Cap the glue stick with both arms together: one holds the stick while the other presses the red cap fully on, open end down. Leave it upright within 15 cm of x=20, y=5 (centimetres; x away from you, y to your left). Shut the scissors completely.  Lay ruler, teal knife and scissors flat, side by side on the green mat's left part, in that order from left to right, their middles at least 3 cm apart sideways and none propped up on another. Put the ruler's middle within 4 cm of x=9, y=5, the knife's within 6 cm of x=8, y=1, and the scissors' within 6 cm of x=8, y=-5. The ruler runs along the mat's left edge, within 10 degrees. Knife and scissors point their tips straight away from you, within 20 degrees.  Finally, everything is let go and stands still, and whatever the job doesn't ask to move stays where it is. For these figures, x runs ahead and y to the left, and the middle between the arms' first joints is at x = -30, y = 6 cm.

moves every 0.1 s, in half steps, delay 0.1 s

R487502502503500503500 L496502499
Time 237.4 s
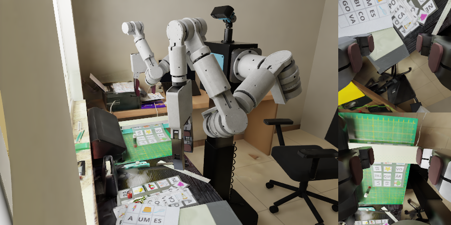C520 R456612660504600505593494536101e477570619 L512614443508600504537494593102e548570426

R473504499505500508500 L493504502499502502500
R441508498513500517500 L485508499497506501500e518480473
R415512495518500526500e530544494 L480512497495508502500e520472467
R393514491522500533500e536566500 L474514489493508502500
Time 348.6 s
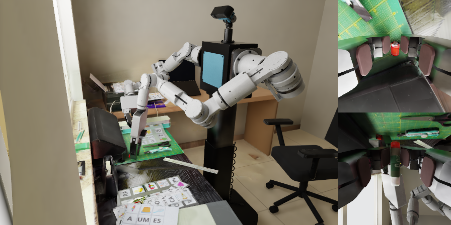C520 R451646587525542413596497527024e488596732 L449672547483598504479500402034e527584490

hold
hold
L500500500500500500506
L500500500500500500505
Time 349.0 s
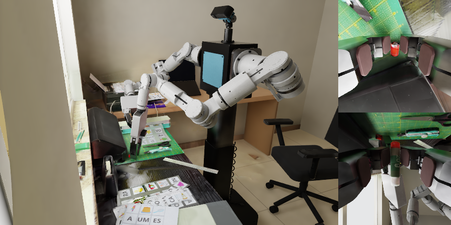C520 R451646587525542413596497527024e488596732 L449672547483598504479500402035e527584490

hold
hold
L500500500500500500506
L500500500500500500505
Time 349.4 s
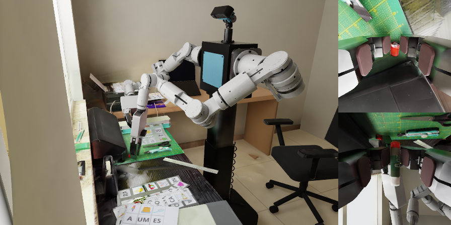C520 R451646587525542413596497527024e488596732 L449672547483598504479500402034e527584490

hold
hold
L500500500500500500505
L500500500500500500507
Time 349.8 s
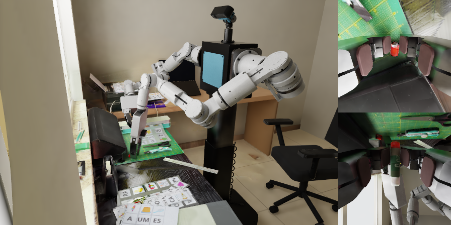C520 R451646587525542413596497527024e488596732 L449672547483598504479500402034e527584490

hold
hold
L500500500500500500505
L500500500500500500505
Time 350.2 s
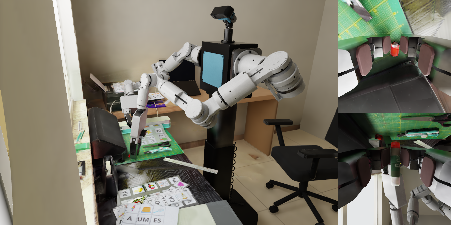C520 R451646587525542413596497527024e488596732 L449672547483598504479500402035e527584490

hold
hold
L500500500500500500506
L500500500500500500505
